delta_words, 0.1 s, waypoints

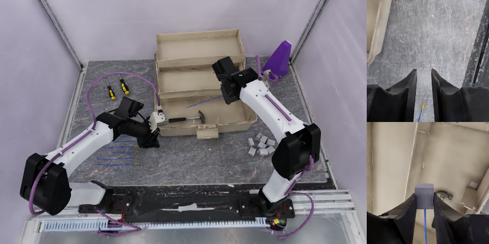R 167 731 552, 34 77 54, 27 47 -84, 24. L -120 820 385, 71 70 8, 28 -17 -95, 18. Camera 943, -2 86 50, 100 2 0

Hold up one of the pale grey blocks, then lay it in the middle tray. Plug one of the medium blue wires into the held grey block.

R right 20 up 10 away 50 tipnear 1 cw 3 tipleft 1 close 24 L left 45 down 30 near 30 cw 5 tipleft 5 close 1
